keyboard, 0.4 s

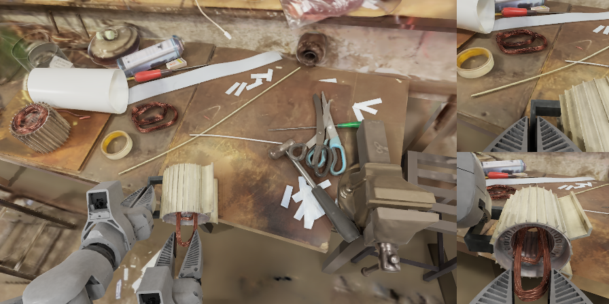R -186 625 147, -4 52 85, 100 -1 5, 42. L -281 609 256, -4 68 73, 100 0 5, 7. Base. Camera 687, -12 86 49, 99 14 0

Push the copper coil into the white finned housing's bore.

R> f2 w29 x42 L> x7
